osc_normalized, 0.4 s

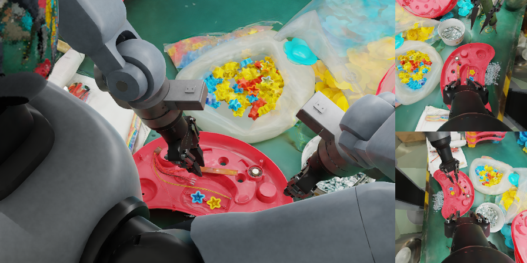R 380 -181 127, 5 33 -94, 99 -10 2, 33. L 354 -6 56, 16 -31 -94, -92 -39 -3, 21. Camera -171 -357 1126, 46 31 -83, 56 -83 0

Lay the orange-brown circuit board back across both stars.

[0.000, 0.000, 0.000, 0.000, 0.000, 0.000, 0.36, 0.052, 0.089, 0.030, -0.014, 0.012, 0.058, 0.60]
